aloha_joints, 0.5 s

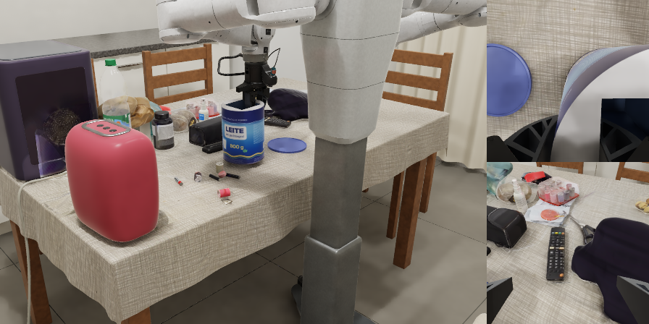R joints 12 28 -36 -112 60 12 24, 362 -406 208, 75 33 -58, 40 -92 -1, 89. L joints 11 -74 7 -98 14 -7 -80, 330 -42 144, 0 -2 -100, 1 100 -2, 26. Camera -684 958 577, 67 -63 -39, -68 -73 0
[0.196, -1.289, 0.129, -1.704, 0.243, -0.126, -1.388, 0.29, 0.212, 0.495, -0.625, -1.951, 1.040, 0.212, 0.411, 0.99]

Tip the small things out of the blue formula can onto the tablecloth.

[0.130, -1.308, 0.242, -1.678, 0.206, -0.120, -1.304, 0.00, 0.212, 0.495, -0.625, -1.951, 1.040, 0.212, 0.411, 0.99]
